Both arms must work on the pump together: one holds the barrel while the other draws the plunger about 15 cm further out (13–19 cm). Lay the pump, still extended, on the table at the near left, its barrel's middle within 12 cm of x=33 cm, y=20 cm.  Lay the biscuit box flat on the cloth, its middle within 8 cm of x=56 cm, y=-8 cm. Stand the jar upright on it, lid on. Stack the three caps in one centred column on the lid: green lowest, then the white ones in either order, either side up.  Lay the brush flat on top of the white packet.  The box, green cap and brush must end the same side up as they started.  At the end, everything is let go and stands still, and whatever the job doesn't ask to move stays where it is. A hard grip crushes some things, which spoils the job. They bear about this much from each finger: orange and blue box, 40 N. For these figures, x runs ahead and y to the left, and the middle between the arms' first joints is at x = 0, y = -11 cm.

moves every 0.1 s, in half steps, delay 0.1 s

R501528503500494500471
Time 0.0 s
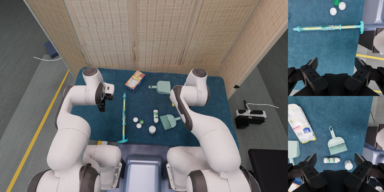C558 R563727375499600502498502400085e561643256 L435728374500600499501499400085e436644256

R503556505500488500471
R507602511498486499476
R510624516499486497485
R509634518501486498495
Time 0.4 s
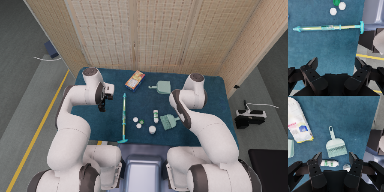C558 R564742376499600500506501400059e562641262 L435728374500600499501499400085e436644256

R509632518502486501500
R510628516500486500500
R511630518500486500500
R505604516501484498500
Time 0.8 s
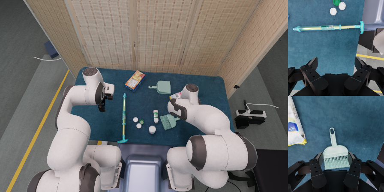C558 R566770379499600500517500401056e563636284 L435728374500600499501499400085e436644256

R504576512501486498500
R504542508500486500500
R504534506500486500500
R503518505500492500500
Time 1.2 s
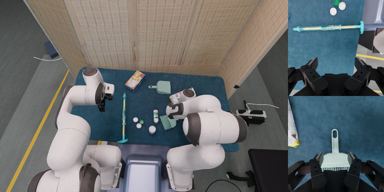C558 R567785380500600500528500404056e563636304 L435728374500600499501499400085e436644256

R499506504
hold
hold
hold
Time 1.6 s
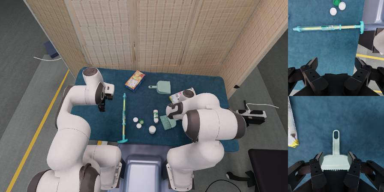C558 R567786381500600500530500405056e563637307 L435728374500600499501499400085e436644256

hold
R500514500
R500526500
R499538502
R499536502500502500500
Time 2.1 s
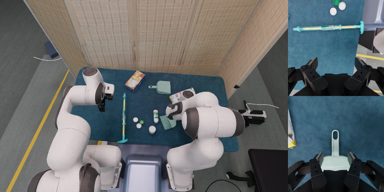C558 R567789380500600499530499405056e563638310 L435728374500600499501499400085e436644256

R499532502
R499532504
R499528504
R499522504
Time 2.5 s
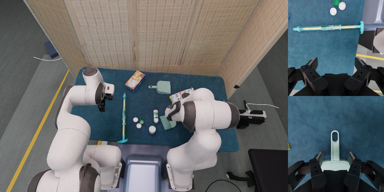C558 R567796380500600499529499404056e562640318 L435728374500600499501499400085e436644256

R499510502502500501460
R499504502502500501460
R500502500500500500460
R500502500500500500460
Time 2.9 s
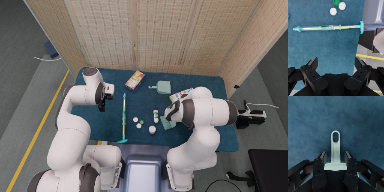C558 R567798381500600500529500404037e562641321 L435728374500600499501499400085e436644256

R500502500500500500468
R499502502500500500478
R500502500500500500480
R500502500500500500480
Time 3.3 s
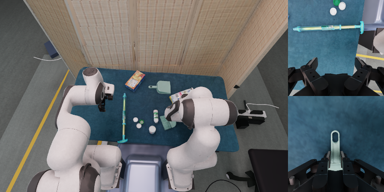C558 R567798381500600500529500404020e562641321 L435728374500600499501499400085e436644257

R507490517500498500480 L509524511500526500469
R515478532 L518548523500550500469
R528458556500496500490 L531584542500556500473
R537444567 L534600551500556500482
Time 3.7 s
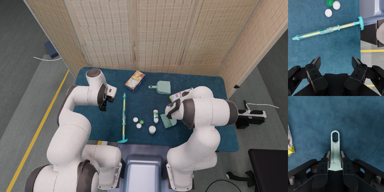C558 R569795386500600500530500405020e563641321 L438735377500600499477499403067e434642262

R541438574498496499490 L537606554500556500492
R538440576 L535602554501556498500
R536444577498496499490 L534598555501556498500
R538448578 L537600554501556498500
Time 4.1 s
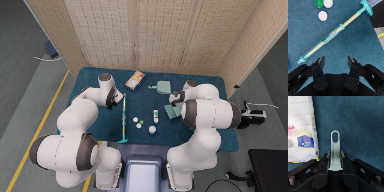C558 R576783402500600500532500405020e564641320 L446756388500600499437499422054e434636285

R543458581499498502490 L539602555500556500500
R544466584499496502490 L539602555501556498500
R543488588 L529582545501556498500
R540504589498496499490 L522562537501556498500
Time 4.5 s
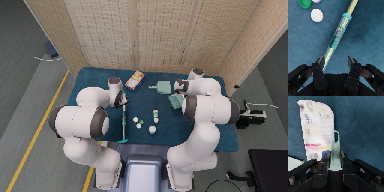C558 R585776419500600501534500406020e566644327 L454778398500600500410499456054e439637311

R533524574 L513538523500556500500
R526530555 L513530517500554500500
R517524533499496502490 L508516509499530497500
R512516527 L501506504501506498500
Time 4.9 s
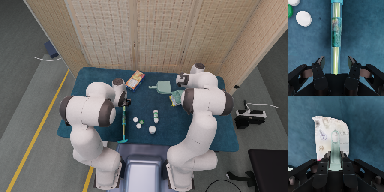C558 R592782433501600499537499407020e568651339 L457786402500600500400500494054e443641322

R504504514
R499498504
R496492499
R499492497
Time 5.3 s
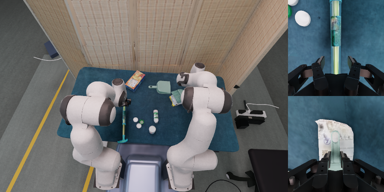C558 R593784436500600500538500407020e569654342 L457786403500600500400500495054e443641323

R501496498
hold
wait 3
R499510502
R500522500
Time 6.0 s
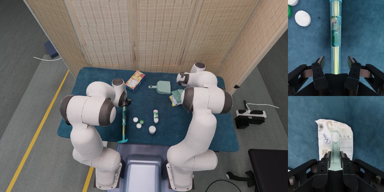C558 R593783436500600500538500407020e569653342 L457786403500600500400500495054e443641323

R499530502
R499528502
R499518502
R499512502
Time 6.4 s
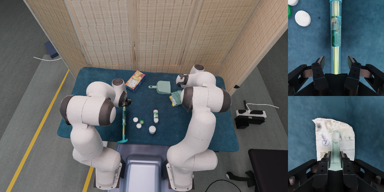C558 R593788435500600499538499407020e569655344 L457786403500600500400500495054e443641323

R499506502
hold
R499500502500500500518
R499502502500500500518
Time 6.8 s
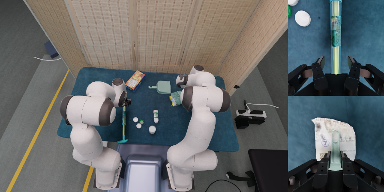C558 R593789436500600500538500407020e569656345 L457786403500600500400500495054e443641323

R500502500500500500518
R500502500500500500509
hold
hold
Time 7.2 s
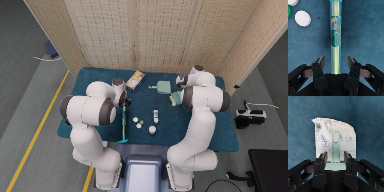C558 R593790436500600500538500407038e569656345 L457786403500600500400500495054e443641323

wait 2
R496482499 L500512500
R490462499 L501524498
R458446493 L500536500
R429446485 L502536501
R405456481 L502532501
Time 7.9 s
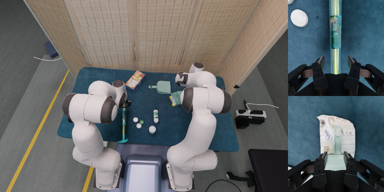C558 R588782436500600500538500407038e568652341 L457791402500600500400500495054e444643327

R405460481 L502530501498498499500
R423468485 L501526503
R437476488 L501520504
R457486490 L501510503500500500460
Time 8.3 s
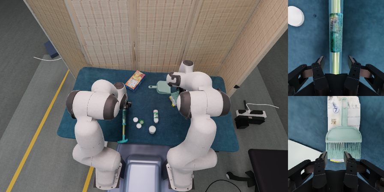C558 R569774433500600500538500407038e562647334 L457797402500600499400500494054e445645331

R467488491 L501504503500500500460
R485492495 L501502503500500500460
R497496497 L501502503500500500460
R503500497 L502502501500500500469
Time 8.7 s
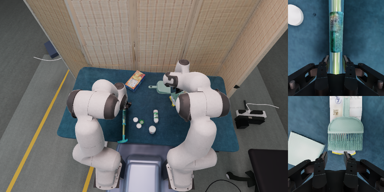C558 R563772432500600500538500407038e561646332 L457797402500600500400500494029e446646332

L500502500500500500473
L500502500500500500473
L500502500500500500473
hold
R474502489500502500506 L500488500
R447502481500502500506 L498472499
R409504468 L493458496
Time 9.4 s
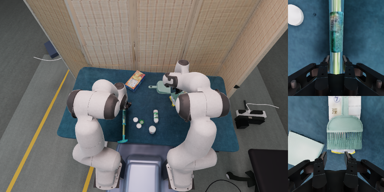C558 R560772430500600499537499407042e560646331 L457797402500600500400500494027e445645331

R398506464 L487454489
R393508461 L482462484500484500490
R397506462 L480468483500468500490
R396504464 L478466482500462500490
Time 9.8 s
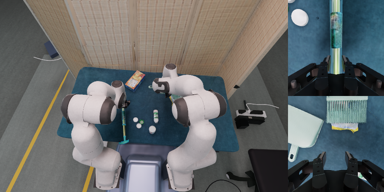C558 R538773423500600499537499407044e555644327 L455789401500600500401500485022e443642324

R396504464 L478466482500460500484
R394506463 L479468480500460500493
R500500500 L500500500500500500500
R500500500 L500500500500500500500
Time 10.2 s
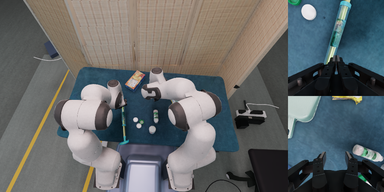C558 R518774415500600499537499407044e551643325 L451784398501600500408501462002e440639317

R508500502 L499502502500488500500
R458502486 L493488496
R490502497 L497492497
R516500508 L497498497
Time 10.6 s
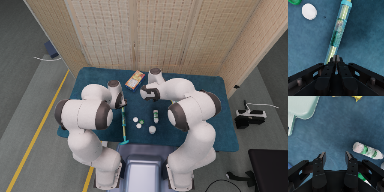C558 R518774415500600499537499407044e550643325 L451784398501600500409501459002e441639318

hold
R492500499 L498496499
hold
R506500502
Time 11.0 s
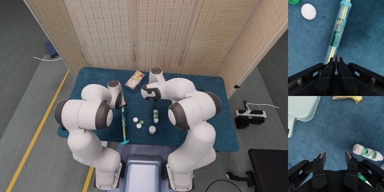C558 R518774415500600500537500407044e551643325 L451784398501600500409501459002e441639318

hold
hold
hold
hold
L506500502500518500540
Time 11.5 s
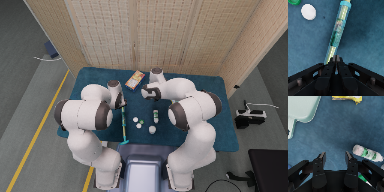C558 R519774415500600500537500407044e551643325 L451784398501600500409501459002e440639317

L513502506500534500540
L516502509500538500540
L513504511498540499540
L506504506498522499531
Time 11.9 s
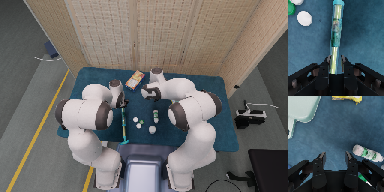C558 R519774415500600500537500407044e551643325 L453784399500600500402500482027e441639318

L501502504500504500522
L501502503500500500514
L501502503500500500505
hold
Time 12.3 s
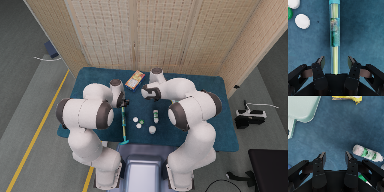C558 R519774415500600500537500407044e551643325 L454784399500600500401500488054e441640319

hold
hold
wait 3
L502516501
L502532501
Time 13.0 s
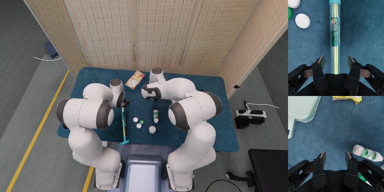C558 R519774415500600500537500407044e551643325 L454784400500600500401500488055e442640320

L502544501
L501540503
L503534503
L501532503
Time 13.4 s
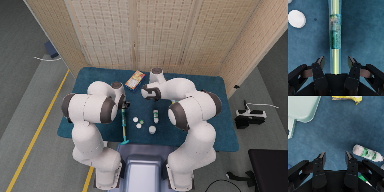C558 R519774415500600500537500407044e551643325 L454793400500600499401500488055e444643326

L501526503
L501518503
L502506501500498500460
L500502500500498500460
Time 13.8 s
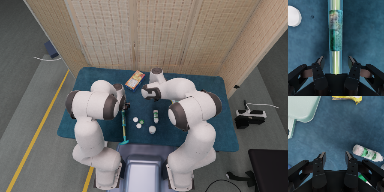C558 R519774415500600500537500407044e551643325 L454797400500600499401500488053e445645331

L500500500500500500460
L500500500500500500460
L500500500500500500468
L500500500500500500473
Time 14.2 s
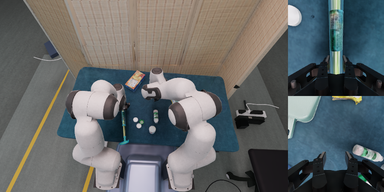C558 R519774415500600500537500407044e551643325 L454798400500600499401500487027e445645331

L500500500500500500473
R473502491 L500486500500500500473
R447504481 L501470498
R414508468 L496458494
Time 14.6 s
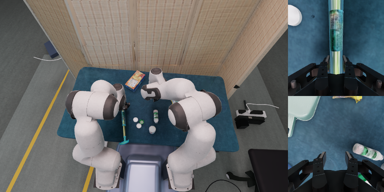C558 R515774414500600500537500407044e550643325 L454796400500600500401500487027e445645330

R406510465 L489458488
R402510464 L484466484500480500490
R404506466 L484468484500460500490
R420506474 L485466482500456500490
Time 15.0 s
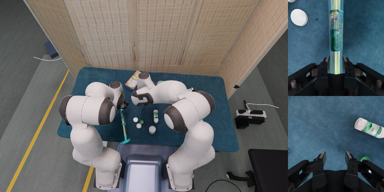C558 R495776406500600499537500407044e545644324 L452789398501600500403500476027e442641322

R437506479 L485466482500458500490
R460506487 L483468482499460502490
R468502489 L483470482499458502490
R484502497 L481470481500458500490
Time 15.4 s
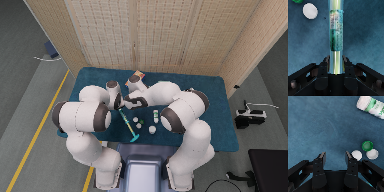C558 R482776401499600500537500407044e541645325 L449782395500600500416500446027e439638314

R497502503 L480470479500458500490
R504502506 L478474476500458500490
R503500503 L480476479499458502490
L476484475499458502490
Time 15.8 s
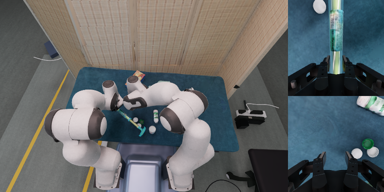C558 R481777401500600500537500407044e541646325 L445777392501600500438500422027e436636306

L473490474500458500490
L475504475500458500490
L478516476500458500490
L483526482500458500490
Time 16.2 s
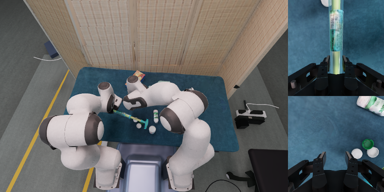C558 R481776401500600500537500407044e541646325 L439776387501600500467500406027e435636301

L486530485502458501490
L487532487502458501490
L491534489500458500490
L492534491500458500490
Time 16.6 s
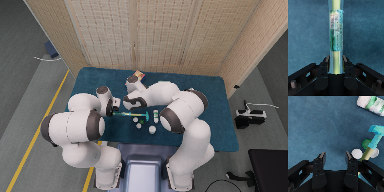C558 R481776401500600500537500407044e541646325 L436782384500600500499500400027e435636305

L492534493500458500490
L494532494500458500490
L494532492500458500490
L497518497502476501490
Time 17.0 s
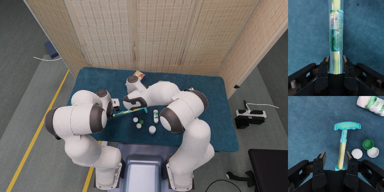C558 R481776401500600500537500407044e541646325 L434790382500600500531499405027e436637311

L501504498
L500494500
L501496498
hold
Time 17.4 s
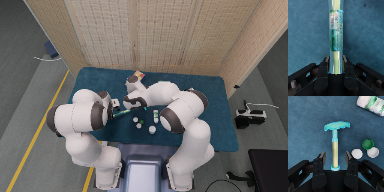C558 R481776401500600500537500407044e541646325 L433791382500600501537500407027e436638314

hold
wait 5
R499520502
R501540503
R503554505
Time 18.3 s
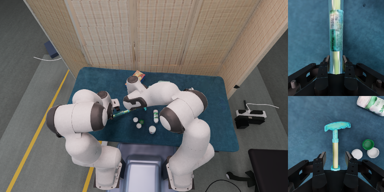C558 R481779401500600499537499407044e540647326 L434791382500600500537500407027e436638313

R503550505500498500500
R501538503
R499532502
R499524502
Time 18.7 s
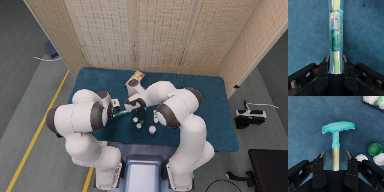C558 R482789401501600499538499407044e537650332 L434791382500600500537500407027e436638313

R499518502
R499508502502500501460
R499504502502500501460
R500500500501500503461
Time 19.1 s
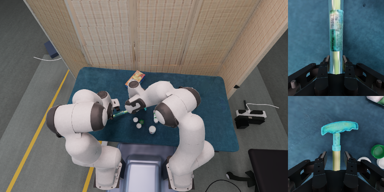C558 R482792402501600499538499407035e536652334 L434791382500600500537500407027e436638313

R498500499499500502470
R498500499500500500480
R498500499500500500484
R500500500500500500484
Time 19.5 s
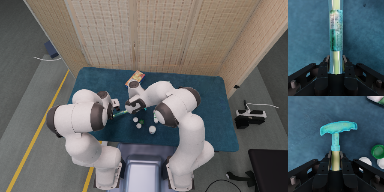C558 R482792402500600499538499407016e537652334 L433791382500600501538500407027e436638313

R515500507500500500484
R528500511
R556500523
R570500529
R579498534
R581498535
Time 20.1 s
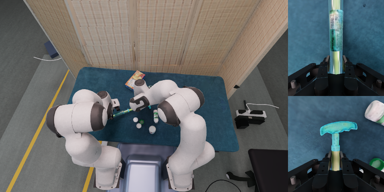C558 R494792406501600499538499407016e540651335 L434791382500600501537500407027e436638313

R581498535
R581498535
R567498528
R555498524
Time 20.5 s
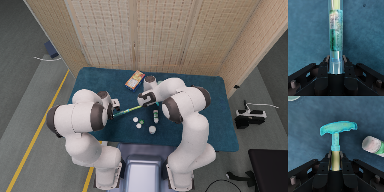C558 R511792413501600499538499407016e546651336 L434791382500600501537500407027e436638313

R537498516
R529498516
R514496509
R503498505
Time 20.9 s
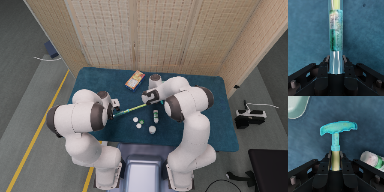C558 R518792416501600499538499407016e548651337 L434791382500600500537500407027e436638313

hold
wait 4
R499506502 L502510501
R499514502 L502518501
R499522502 L502526501
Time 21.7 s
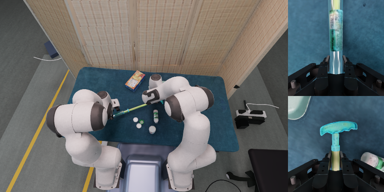C558 R519793416500600499538499407016e549651338 L433792382500600500537500407027e436638314

R499522502 L499526502
R499516502 L501520503
R499514502 L501516503
R501508503 L501510503
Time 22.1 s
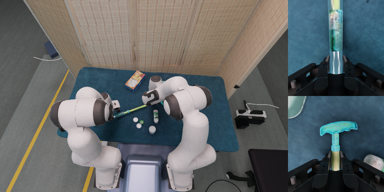C558 R518797416500600499538499407016e548653340 L433796381500600500537500407027e436640320

R499504502 L501506503
R500500500500500500518 L501502503500500500518
R500502500500500500518 L499502502500500500518
R500502500500500500518 L499502502500500500518
